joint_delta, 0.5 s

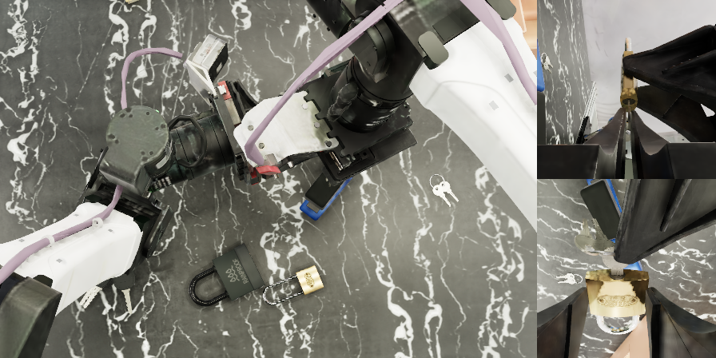R joints 29 120 119 -88 -16 -86, 347 -102 148, -12 24 -96, 91 42 -1, 47. L joints -30 121 56 63 45 -91, 346 -62 139, 27 -96 -2, 3 -2 100, 1. Camera 160 10 750, 24 -3 -97, -10 -100 1

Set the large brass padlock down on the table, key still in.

R507497495508470494453 L486439509387478736499
